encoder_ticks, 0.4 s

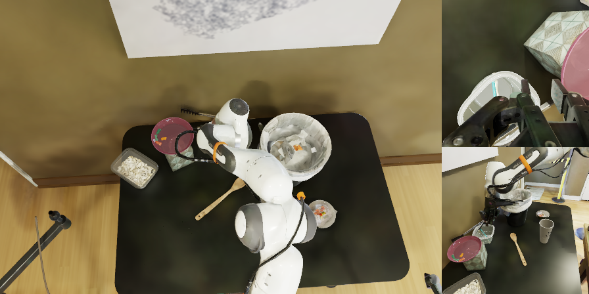R joints -20 39 32 -94 -3 137 24, 715 146 224, 12 31 -94, 29 90 34, 30. Camera -23 97 1602, 46 0 -89, 0 -100 0
1826,2490,2411,981,2013,3610,2320,30

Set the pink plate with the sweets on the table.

1874,2666,2434,1252,2017,3477,2223,30
